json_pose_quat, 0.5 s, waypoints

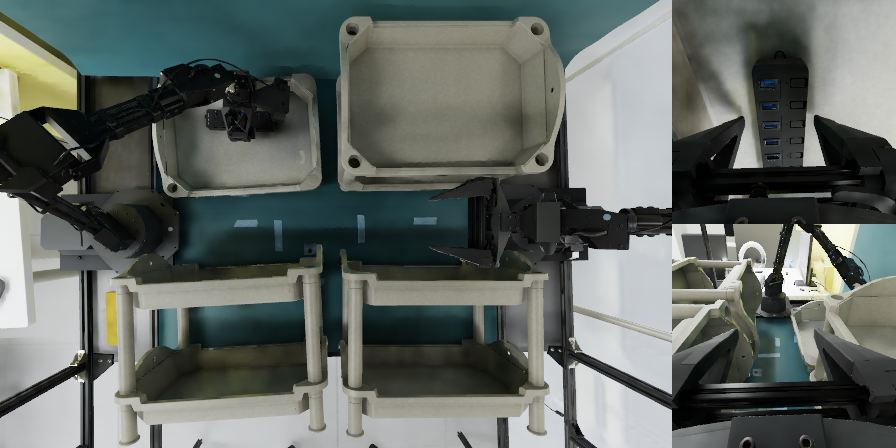R 2 -179 292, 2 100 2, 100 -2 3, 74. L 274 196 21, 0 0 -100, -100 4 0, 73. Camera -14 5 857, 3 -3 -100, -2 -100 3
{"right": {"position": [0.002, -0.179, 0.292], "rotation": [0.493, -0.490, -0.499, -0.517], "gripper": 0.074}, "left": {"position": [0.274, 0.196, 0.021], "rotation": [0.002, 0.691, -0.723, 0.001], "gripper": 0.073}}

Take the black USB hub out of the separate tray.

{"right": {"rotation": [0.493, -0.490, -0.499, -0.518]}, "left": {"position": [0.274, 0.196, 0.020], "rotation": [0.002, 0.691, -0.723, 0.000], "gripper": 0.032}}
